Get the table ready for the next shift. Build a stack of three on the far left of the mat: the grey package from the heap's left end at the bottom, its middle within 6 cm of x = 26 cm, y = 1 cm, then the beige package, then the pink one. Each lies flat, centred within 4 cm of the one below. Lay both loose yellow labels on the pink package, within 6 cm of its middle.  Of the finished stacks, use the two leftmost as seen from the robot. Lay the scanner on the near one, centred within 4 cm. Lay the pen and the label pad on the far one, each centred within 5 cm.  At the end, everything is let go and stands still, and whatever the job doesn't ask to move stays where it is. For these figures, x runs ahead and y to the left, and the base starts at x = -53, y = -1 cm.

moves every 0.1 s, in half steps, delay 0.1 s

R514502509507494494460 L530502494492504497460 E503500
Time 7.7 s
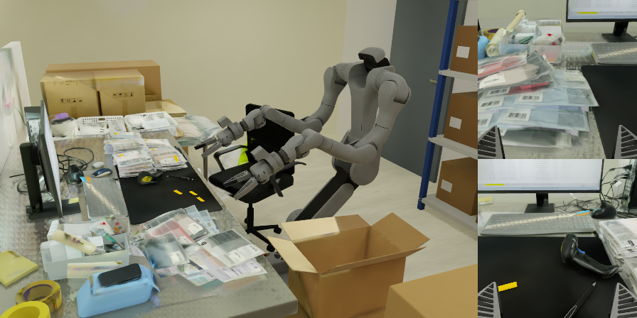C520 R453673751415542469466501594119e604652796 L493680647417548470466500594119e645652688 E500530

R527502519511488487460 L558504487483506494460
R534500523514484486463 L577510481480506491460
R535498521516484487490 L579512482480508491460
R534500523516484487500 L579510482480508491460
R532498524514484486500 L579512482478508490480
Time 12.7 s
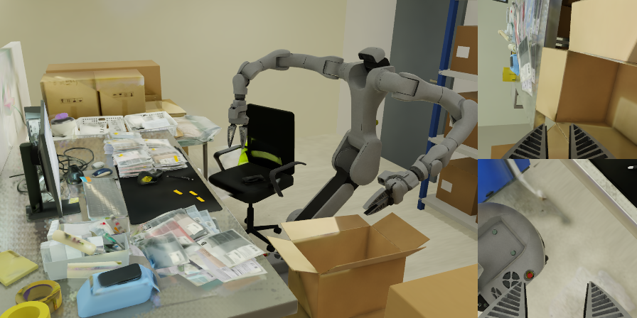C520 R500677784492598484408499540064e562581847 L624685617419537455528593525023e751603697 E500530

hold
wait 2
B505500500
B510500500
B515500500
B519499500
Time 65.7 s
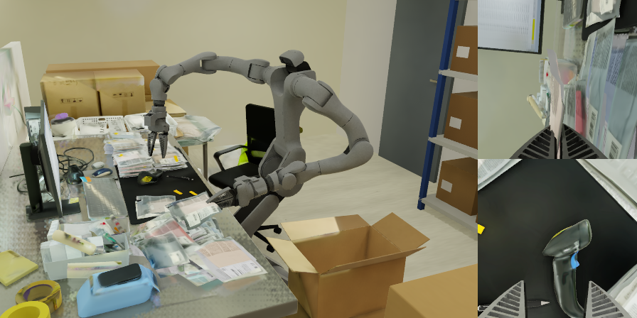C520 R403677750492598483408499539064e465581813 L470682626409516461512599512004e629640660 E500530

L447476551494512498496
L448478549494510498496
L446484548496510499496
L443488549496512499496
L446492548496512499496
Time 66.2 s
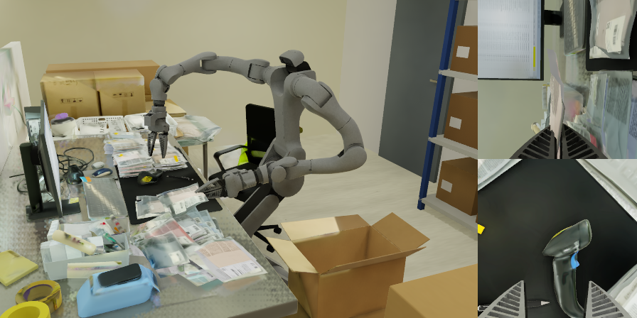C520 R403677750492598483408499539064e465581813 L458677638406516469515599507004e621645657 E500530

L445498552499512497496
L444502554499512497496
L445502552499512497496
L445510550499512497496
L445514550501512498496
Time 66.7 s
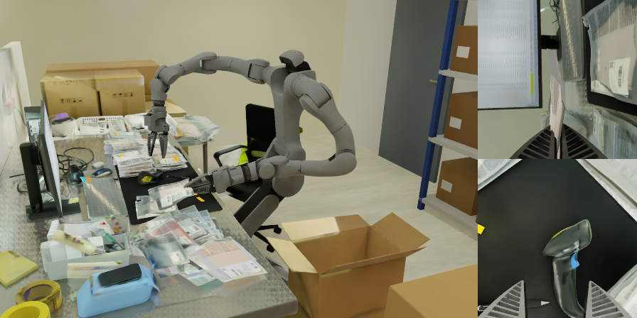C520 R403677750492598483408499539064e465581813 L444678653404518479518598504004e610651656 E500530

L446518548501512498496
L449528545500510496496
L452536544500510496496
L456534537500508496496e452514493
L469522525501506498496
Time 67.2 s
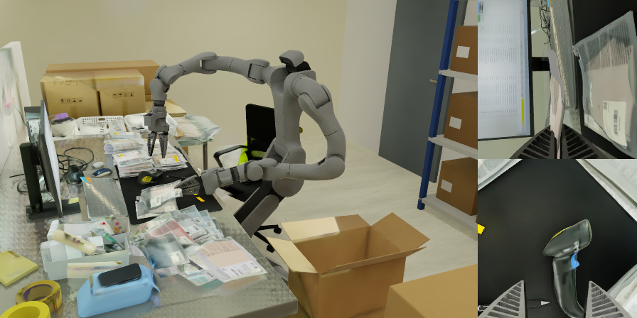C520 R403677750492598483408499539064e465581813 L433684663403521487521598502004e600655656 E500530

L477520515501504498496
L481524516
L482522521501504498496
L483518517
L486514514501504498496
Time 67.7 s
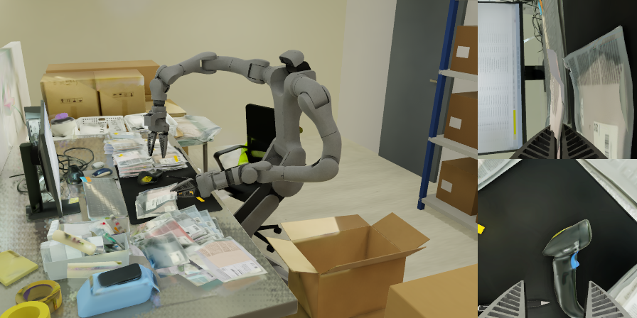C520 R403677750492598483408499539064e465581813 L428690667403523490523597502004e594656656 E500530

L490508509
L493508506
L497514508
L496516511
L496514511
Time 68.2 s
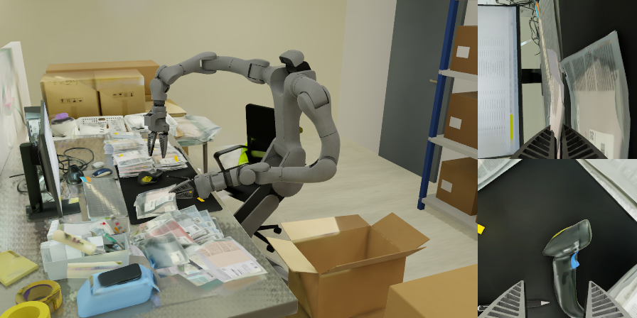C520 R403677750492598483408499539064e465581813 L427692669403523491523597501004e592657656 E500530

L497512509
L498508506
L497504501
hold
hold
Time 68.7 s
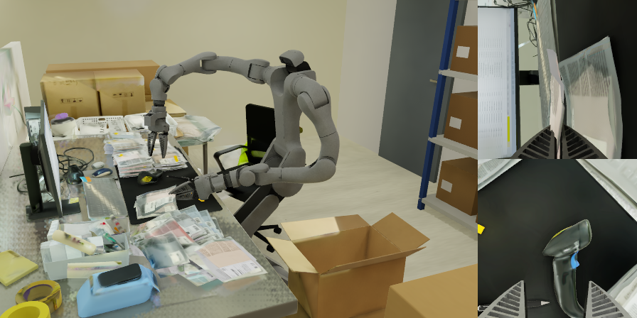C520 R403677750492598483408499539064e465581813 L427694670403523491523597502004e591657657 E500530

L501512503502500484522
L504522501504500467522
L516510502503500469517
L528500500502500477500
Re499482497 L546494496500498487500
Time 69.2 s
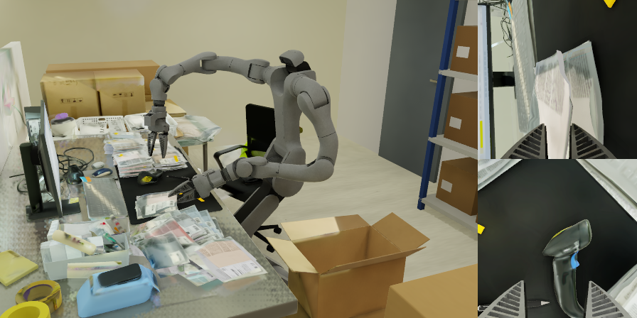C520 R403677750492598483408499539064e465580813 L430698671410543492543590504024e591657656 E500530

Re499478497 L561488491500496494500
R492490493 L559478473502492494500
L548468456502490494500
L538460448503488497500
L528472464503490497500
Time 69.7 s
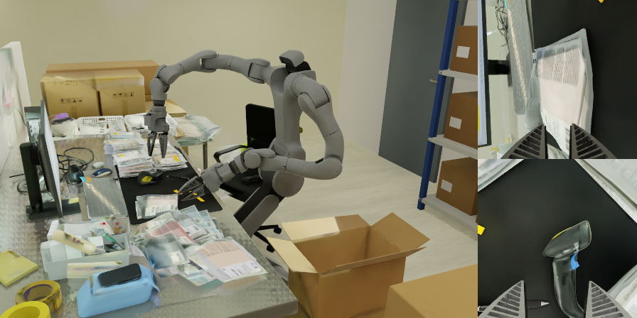C520 R402677750492598483408499539064e464578813 L441691663412546487546589508024e599655654 E500530

Re499480497 L528478464501492496500
Re500478496 L534474449501490496500
R493490495 L539472442503490499500
L528484464503494499500
L529492462503494499500
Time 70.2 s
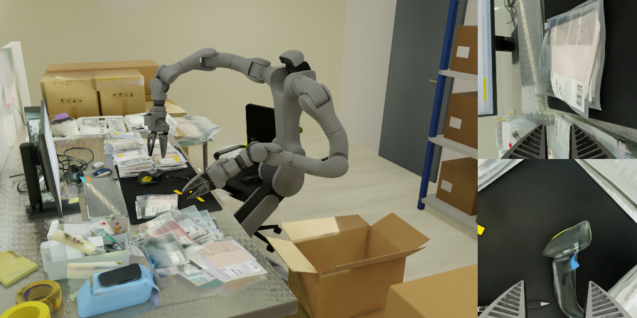C520 R402677750492598483408499539064e465576813 L448684652414547481546588513024e604652653 E500530

L535492447503494499500
R503502503 L539492440502494501500e541468470
Re500482496 L529496462
Re500480496 L528498459500496500500
R493492495 L532494448501494503500
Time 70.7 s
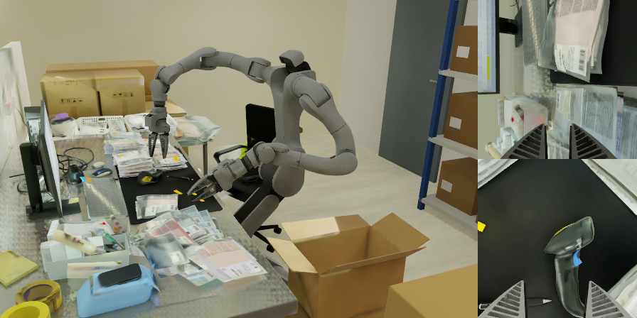C520 R403678750493598484408500539064e465575813 L455682640415547477544588516024e612647648 E500530

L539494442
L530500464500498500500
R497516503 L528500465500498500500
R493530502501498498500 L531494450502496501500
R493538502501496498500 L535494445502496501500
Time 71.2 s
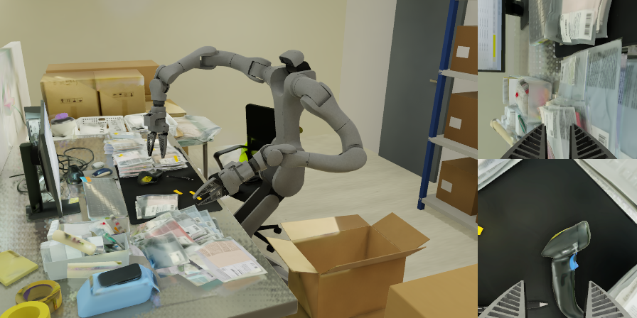C520 R402678750492598483408499539064e464574812 L462679625415545473541589518024e620640646 E500530

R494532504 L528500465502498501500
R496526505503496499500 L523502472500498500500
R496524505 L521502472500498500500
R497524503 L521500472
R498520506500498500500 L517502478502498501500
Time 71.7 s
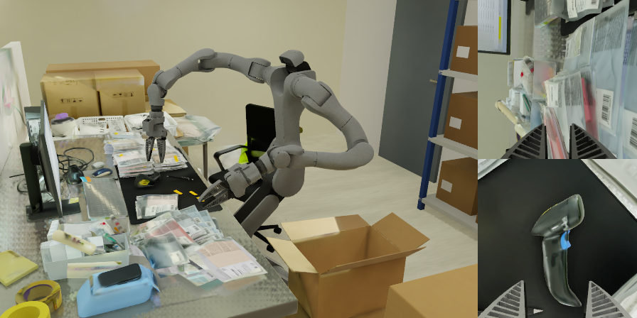C520 R400684749493598483407500537064e463577810 L468677615415544470539590519024e626635646 E500530

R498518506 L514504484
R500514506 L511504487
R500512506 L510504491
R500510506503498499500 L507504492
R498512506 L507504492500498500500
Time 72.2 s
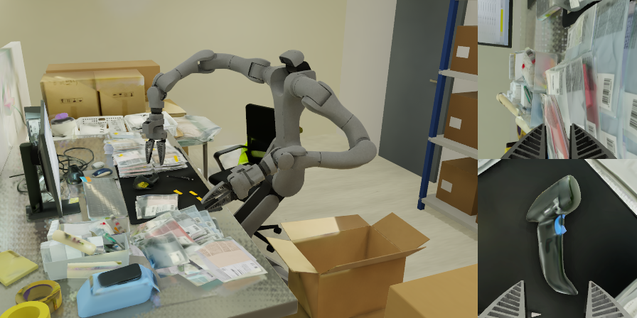C520 R399687750493598483407500536064e463578810 L470677610415543469539590520024e628633646 E500530

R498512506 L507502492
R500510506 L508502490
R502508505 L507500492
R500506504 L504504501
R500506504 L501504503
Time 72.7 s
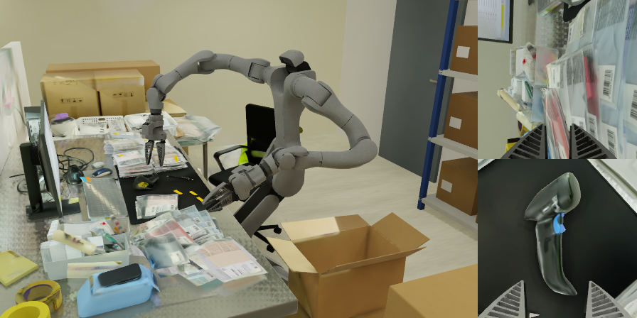C520 R399688750494598483407500536064e463579809 L472676608415543468538590520024e629632647 E500530

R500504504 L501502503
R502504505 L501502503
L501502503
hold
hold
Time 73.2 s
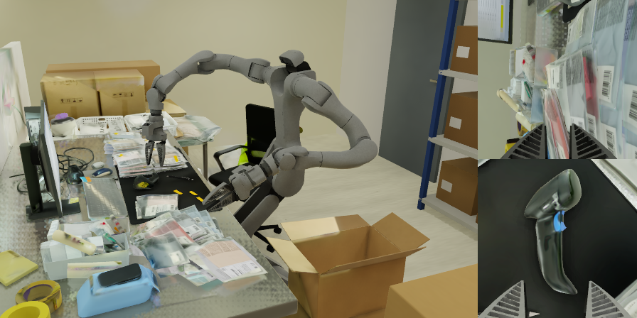C520 R399689750494598484407500536064e462579808 L472677608415543469538590520024e629632647 E500530

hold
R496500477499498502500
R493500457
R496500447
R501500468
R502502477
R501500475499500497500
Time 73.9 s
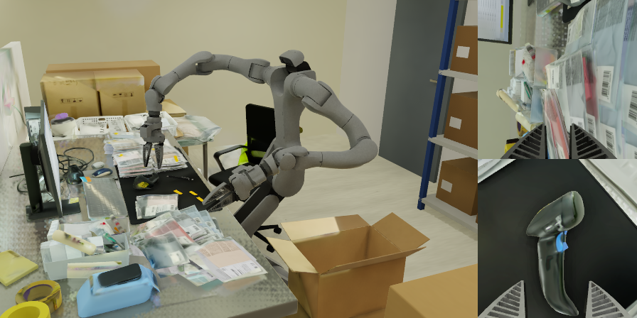C520 R397689743493598484406499534064e460579803 L472677608415543469538590521024e629632647 E500530

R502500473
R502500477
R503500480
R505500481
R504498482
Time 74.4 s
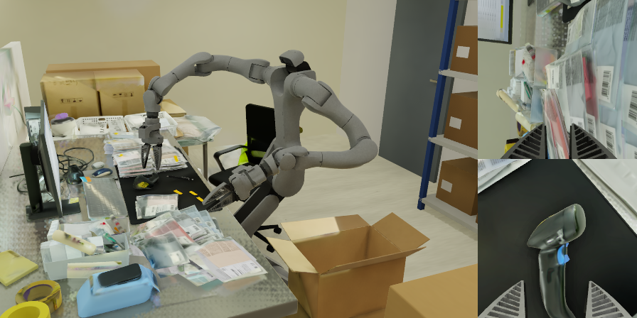C520 R396689739493598484406499534064e459580800 L472677608415543469538590521024e629632647 E500530

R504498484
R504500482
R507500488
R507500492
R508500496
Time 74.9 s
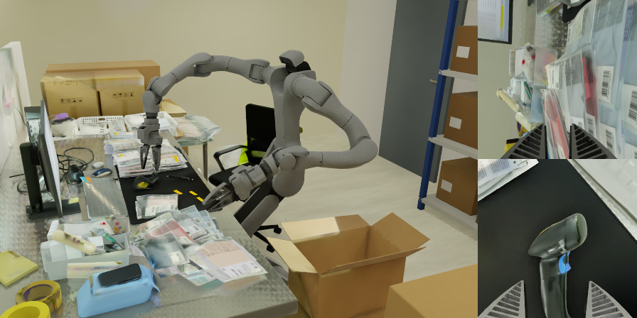C520 R396689736493598484406499534064e459580797 L472677608415543469538590521024e629632647 E500530

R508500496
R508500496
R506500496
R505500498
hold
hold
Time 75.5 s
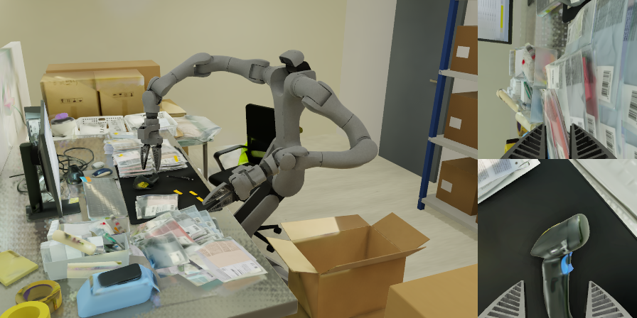C520 R397689735494598483406500534064e459581797 L472677608415543469538590521024e629632647 E500530

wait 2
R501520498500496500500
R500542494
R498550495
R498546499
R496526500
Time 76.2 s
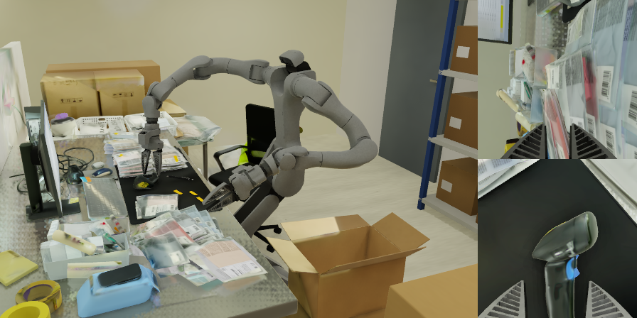C520 R398697734495598483406501533064e458584796 L472677608415543469538590521024e629632647 E500530

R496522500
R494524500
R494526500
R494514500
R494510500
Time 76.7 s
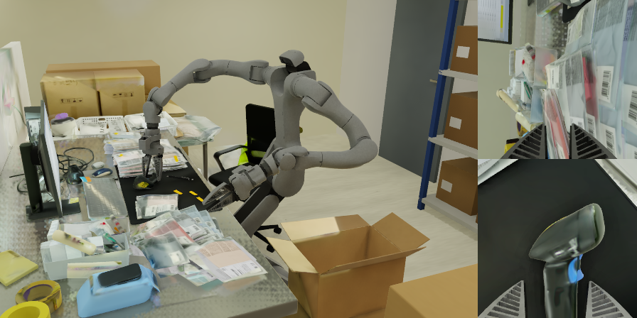C520 R398702734495598483406501533064e459587795 L472677608415543469538590521024e629632647 E500530

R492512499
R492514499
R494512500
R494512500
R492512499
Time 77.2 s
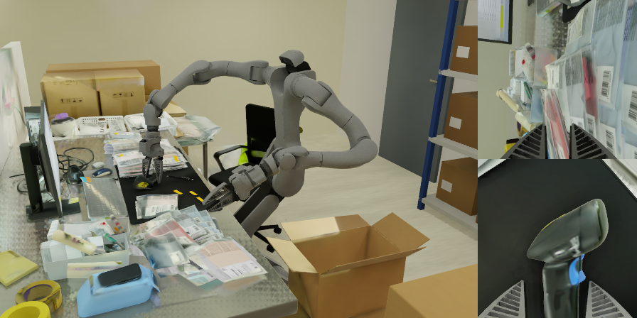C520 R398705735495598483406501533064e459589794 L472677608415543469538590521024e629632647 E500530

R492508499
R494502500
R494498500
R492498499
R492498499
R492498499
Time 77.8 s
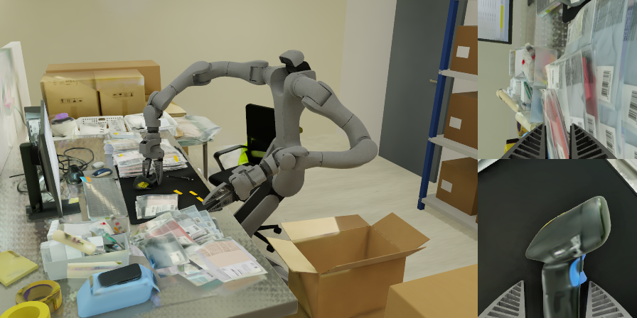C520 R398706735495598483406501533064e459590794 L472677608415543469538590521024e629632647 E500530

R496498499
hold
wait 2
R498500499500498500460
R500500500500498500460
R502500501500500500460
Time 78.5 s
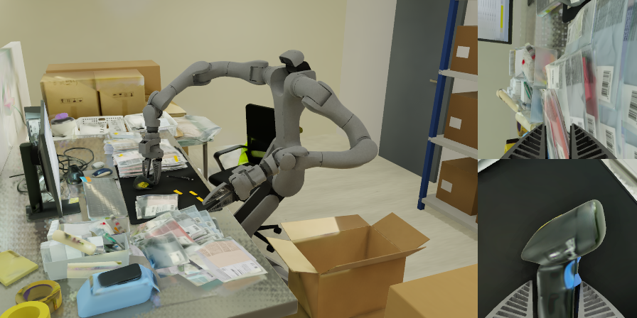C520 R397706734494598483405500532043e459590794 L472677608415543469538590521024e629632647 E500530

R501502503500500500461
R501502503500500500461
R504500501500500500461
R504500501
R501500503
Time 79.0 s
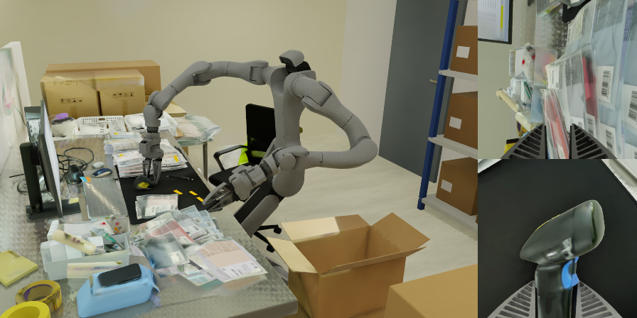C520 R397706734494598483405499531040e459589795 L472677608415543469538590521024e629632647 E500530

hold
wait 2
R500454500
R500408500
R499386515500498500490
R502390535
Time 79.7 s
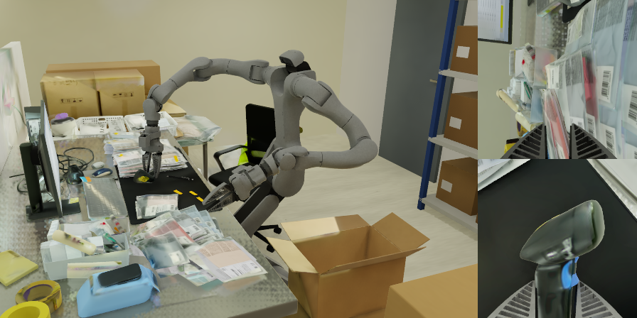C520 R398695735495598483405500531040e459584797 L472677608415543469538590521024e629632647 E500530

R500426558504496501490
R500456568504494501490e517480551
R505472574504494501490e519490552
R503484544
R502492546502498501490
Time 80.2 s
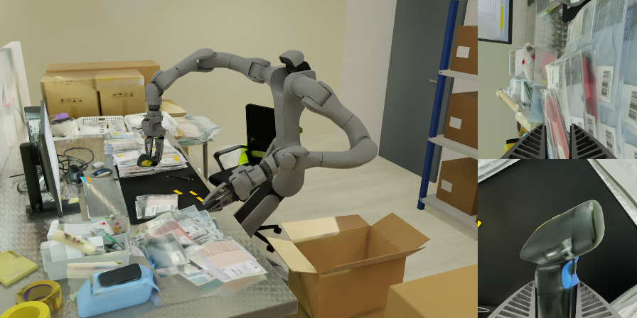C520 R399682749495599485404500528040e463576808 L472677608415543469538590521024e629632647 E500530

R507496562504494500490
R506494575504494500490
R502492541
R501494543500496500490
R506496560502492501490
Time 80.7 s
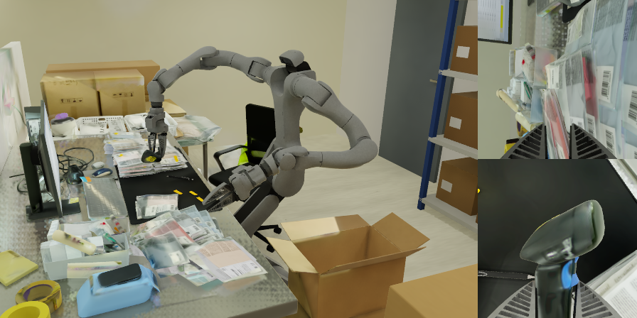C520 R401682762497599488403500525040e466574816 L472677608415543469538590521024e629632647 E500530

R504496574504492501490
R502494541
R502494541502496501490e519510528
R506496560502494501490
R510498572502494501490
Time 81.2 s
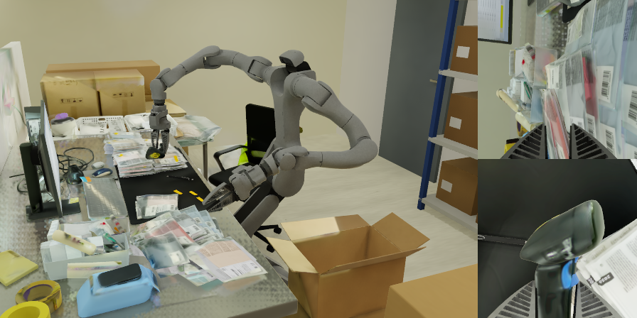C520 R403681776497599490402499520040e471574823 L472677608415543469538590521024e629632647 E500530

R505498544
R502494541502496501490
R506496560503494499490
R507496573503492499490
R500494545
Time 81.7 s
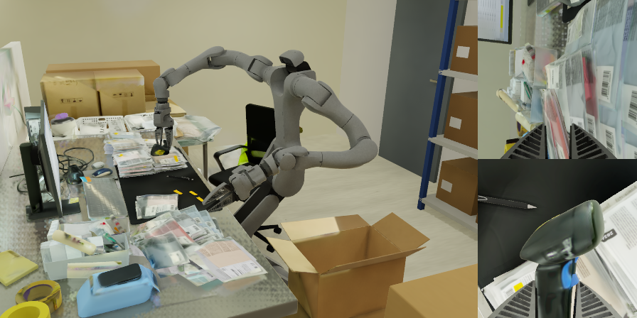C520 R406682793499600493401500515040e478576831 L472677608415543469538590521024e629632647 E500530

R500502540501496503490
R503508550
R507510551502496501490e518494515
R502504530e507484505
R487502506
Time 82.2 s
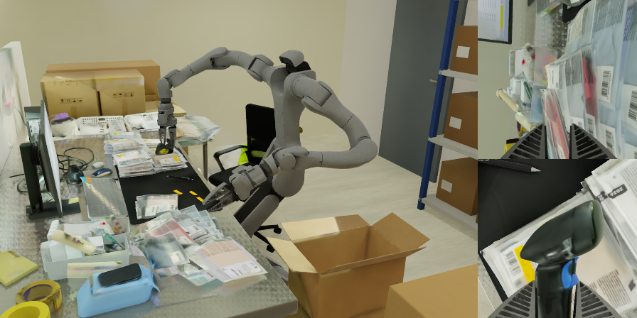C520 R408684804500600494401500513040e483577835 L472677608415543469538590521024e629632647 E500530

R489514500
R500524504
R501516503
R500512500e492490493
R498512499e492486493
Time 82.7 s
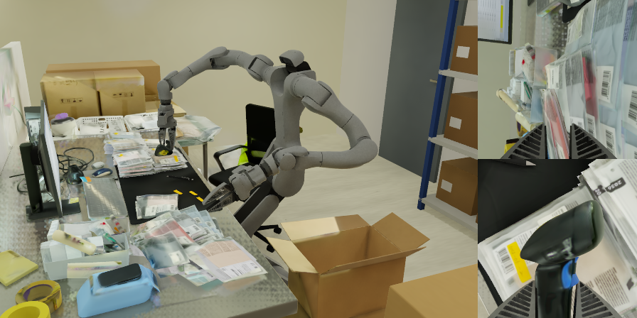C520 R407688804499600494401500513040e483576835 L472677608415543469538590521024e629632647 E500530

R492506497
R494508498
R500514500
R500514500
R501510498
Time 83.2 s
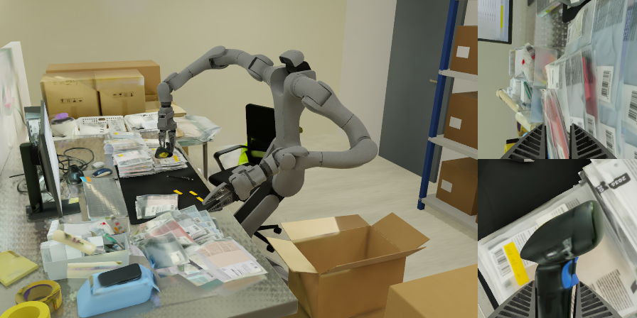C520 R407691805499600494401499512040e482575834 L472677608415543469538590521024e629632647 E500530

R499504497
R498500495
R498498495
R498498495
R495498496
R497498497
hold
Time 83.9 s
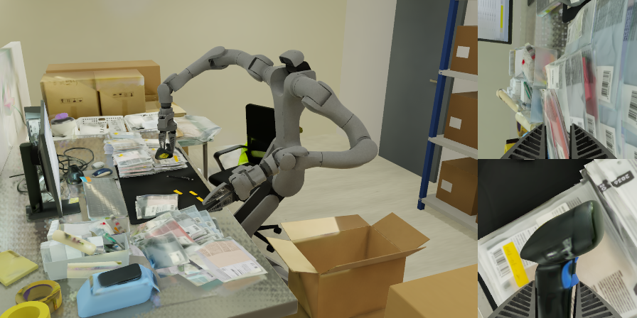C520 R407691804499600494401499512040e482576834 L472677608415543469538590521024e629632647 E500530

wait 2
R500498500500498500515
R500498500500500500515
R500500500501500498514
R499500502503500499505
hold
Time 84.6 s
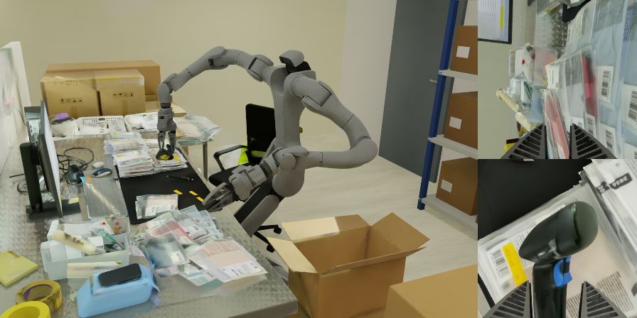C520 R406691804499600494401499512053e481575834 L472677608415543469538590521024e629632647 E500530

hold
hold
R502454501500508500500
R502408501503516499500
R502404484507500505500
R508424467510480508500
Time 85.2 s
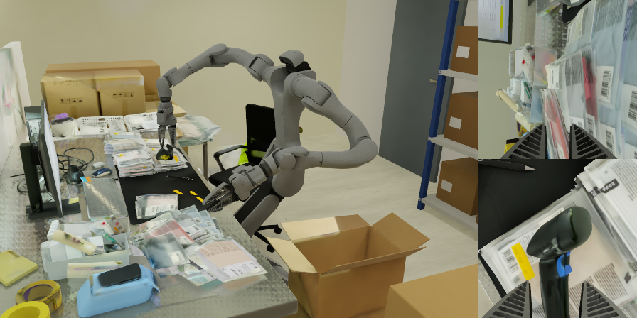C520 R407681804499600496401500516053e482572834 L472677608415543469538590521024e629632647 E500530

R513458460511466506500
R513482460511462506500
R517498459511460506500
R515500459510460508500
R513500458510460508500
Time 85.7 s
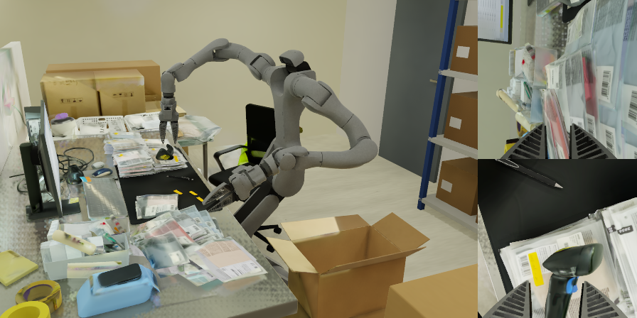C520 R411674793494600504401494485053e482565834 L472677608415543469538590521024e629632647 E500530

R515502459509460505500
R515504459509460505500
R515508459511460506500
R516512457511460506500
R520518458511460506500e489504490
